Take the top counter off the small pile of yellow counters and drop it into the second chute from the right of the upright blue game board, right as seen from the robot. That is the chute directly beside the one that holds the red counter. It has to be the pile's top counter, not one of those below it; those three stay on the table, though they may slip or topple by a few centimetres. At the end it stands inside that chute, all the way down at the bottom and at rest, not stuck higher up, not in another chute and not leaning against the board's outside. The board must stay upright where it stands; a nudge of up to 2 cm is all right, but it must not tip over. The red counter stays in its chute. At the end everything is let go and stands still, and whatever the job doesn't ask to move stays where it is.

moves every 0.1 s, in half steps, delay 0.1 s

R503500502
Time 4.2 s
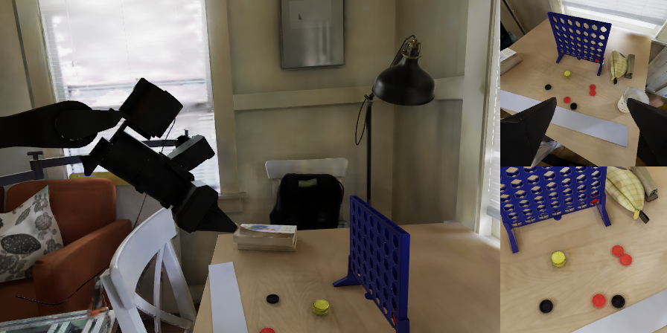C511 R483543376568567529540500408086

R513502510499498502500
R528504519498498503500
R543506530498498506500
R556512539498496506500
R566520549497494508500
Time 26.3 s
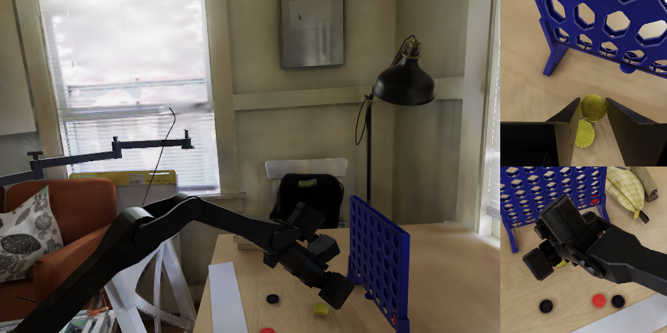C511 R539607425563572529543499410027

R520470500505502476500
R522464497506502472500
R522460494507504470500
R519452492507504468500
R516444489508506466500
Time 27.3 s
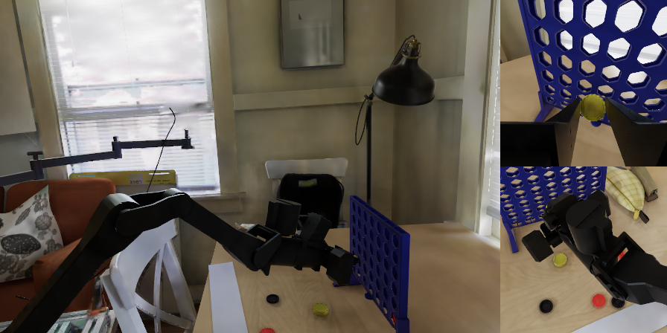C511 R547583421592526529533490406027

R485428466511510466500
R478434463511510466500
R474436461511512468500
R470438460511512468500
R468444459512512471500
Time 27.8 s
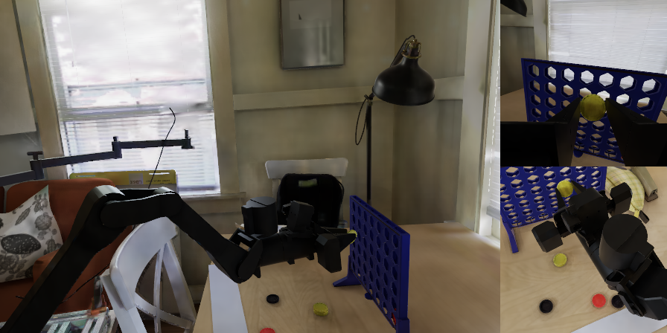C511 R543565413597495522521491403027

R466450459512510474500
R466454462510510477500
R469458464508508479500
R470466470508508483500
R475476474507506488500
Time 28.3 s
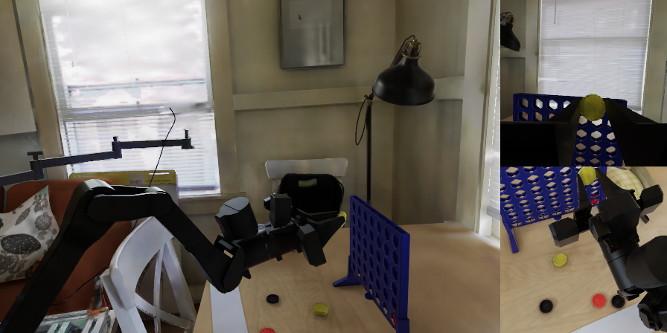C511 R536553404595472512512497401027

R483484480504506491500
R490490490502502494500
R496496495
hold
hold
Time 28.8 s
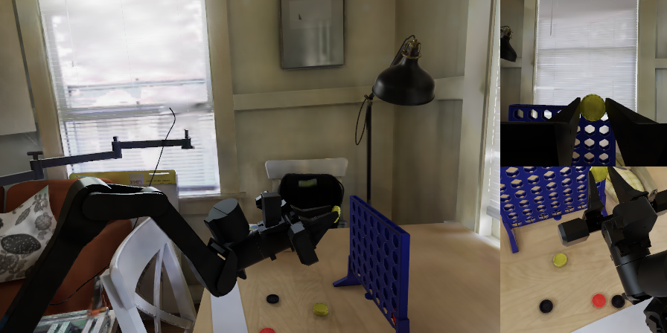C511 R532549400594466509509499400027

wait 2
R504498501
R516498505501500496500
R534496508502502491500
R548496509503502490500
R557494510502502487500
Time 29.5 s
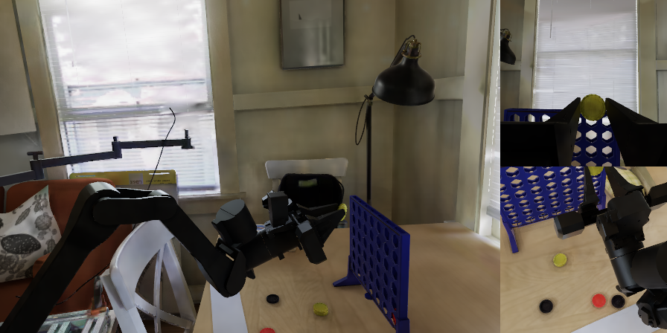C511 R537549402592463508508500400027

R561494508502502484500
R562498504500504483500
R560502500500504483500
R552506497502504484500
R542506494501502486500
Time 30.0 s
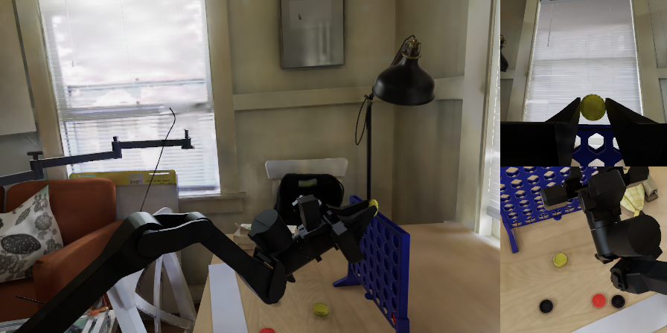C511 R553548403586449505506501400027

R533506492500502487500
R525506494500502490500
R514504495
R505504496
hold
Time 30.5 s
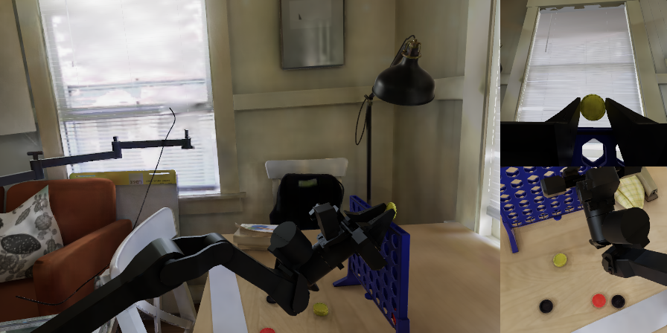C511 R559550402582443504505501400027

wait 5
R502504501
R502508501497500500500
R501504498
R500506500
R500508500
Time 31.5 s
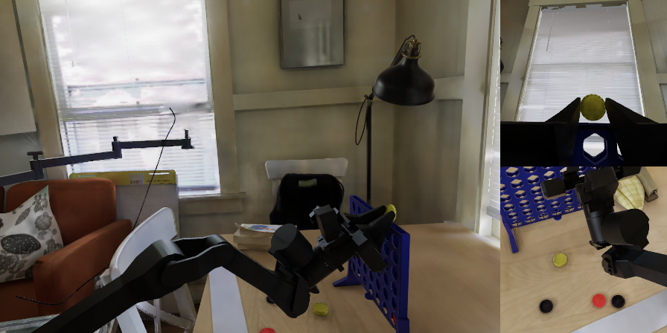C511 R559551402582443505505499400027

R500508500
R500506500
R500504500
hold
hold
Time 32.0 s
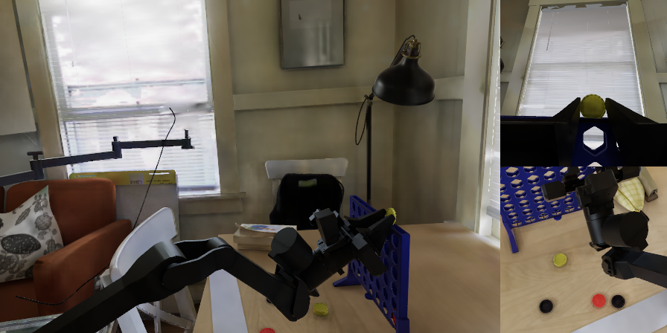C511 R559552402582443505505499400027

hold
hold
R500500500500500500533
R500500500500500500533
R500500500500500500521
hold
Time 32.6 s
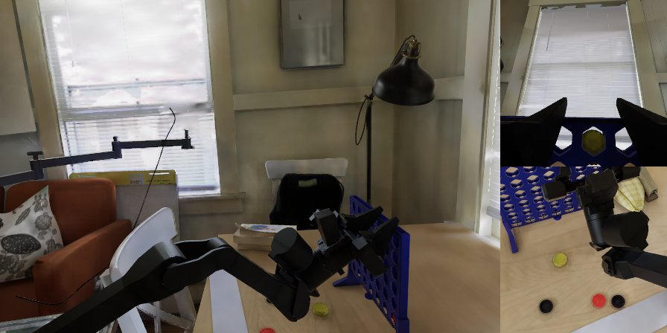C511 R559552402582443504505499400060

hold
hold
hold
hold
hold
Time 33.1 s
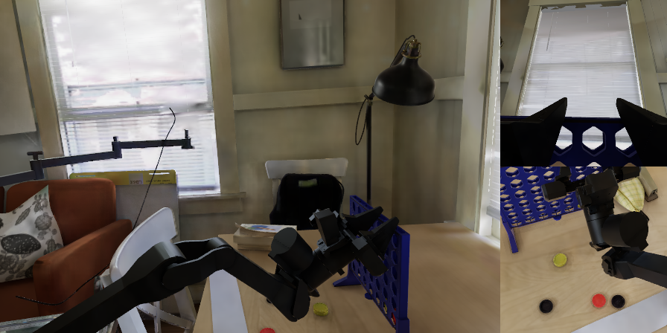C511 R559552402582443504505499400060

hold
hold
R499496502500500503500
R497488508500498513500
R493478512499496524500
R482474514499494534500
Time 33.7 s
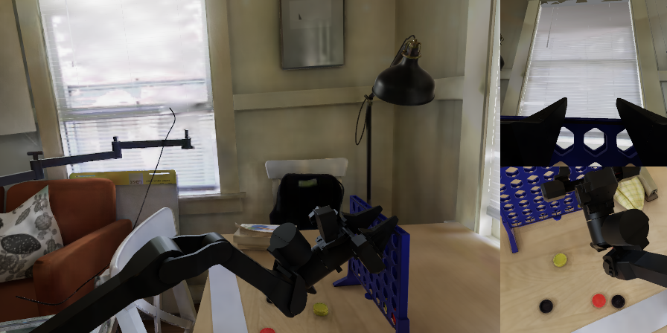C511 R558551403587451506506499400060

R467476508497494540500
R450486497498494543500
R437496490496496542500
R433504482497498538500
R442512481497500530500
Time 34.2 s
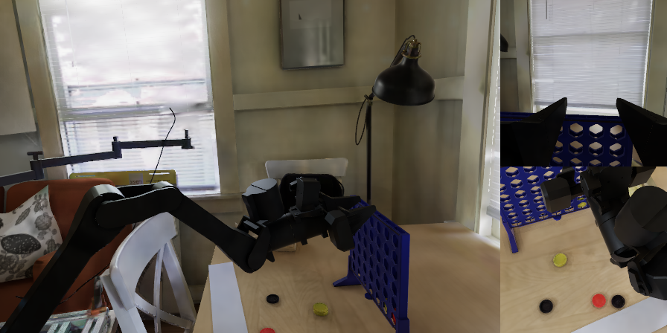C511 R547548403598481510510499401060

R460510487497500518500
R483504492500500507500
R495500496
hold
hold
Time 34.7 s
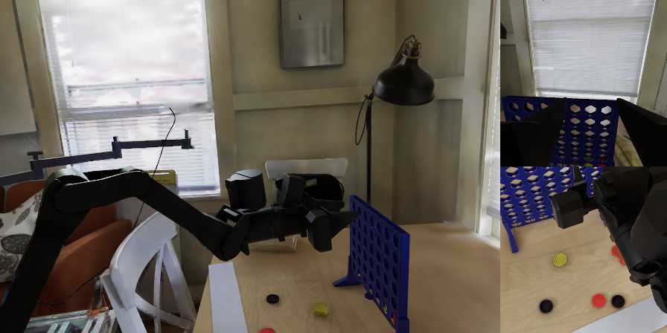C511 R540549401599492511510499401060

hold
hold
hold
hold
hold
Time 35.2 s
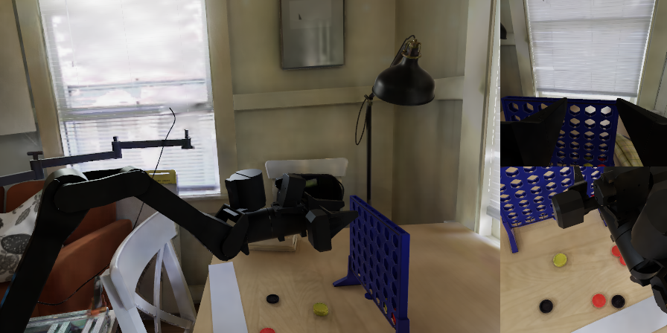C511 R540549401599492510510499401060

hold
hold
hold
hold
hold
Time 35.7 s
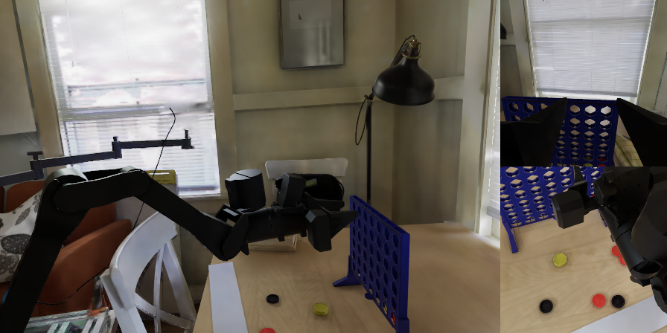C511 R540549401599492510510499401060

hold
hold
hold
hold
hold
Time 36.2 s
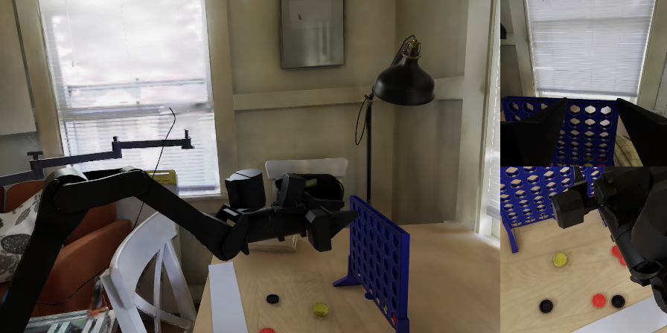C511 R540549401599492510510499401060

done
